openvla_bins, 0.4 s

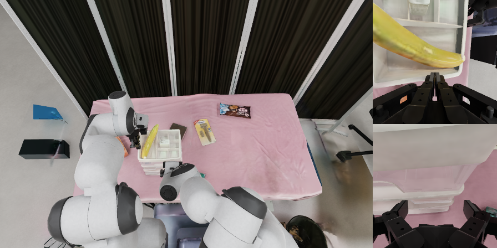R -58 245 1209, 4 -8 100, 100 0 -4, 85. L -240 109 1118, 9 68 72, 2 73 -69, 2. Camera 1244, -2 -53 -85

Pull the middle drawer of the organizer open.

128 131 126 128 127 129 162 128 128 128 128 128 128 1
